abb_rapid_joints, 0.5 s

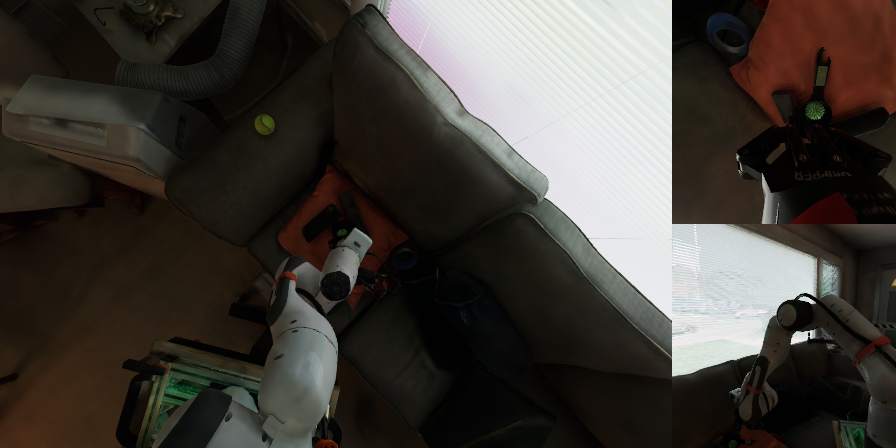R joints -29 49 7 -120 -3 191 -44, 592 -222 223, 38 -8 -92, -30 93 -20, 25. Camera 556 -174 1133, 7 2 -100, 24 -97 0
MoveAbsJ [-29.4,48.9,7.0,-120.2,-2.6,191.5,-44.0], vmax, fine, tool0;
g_MoveTo 24.8;

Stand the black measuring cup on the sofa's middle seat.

MoveAbsJ [-27.3,52.6,5.5,-115.9,-1.5,191.4,-43.2], vmax, fine, tool0;
g_MoveTo 23.9;
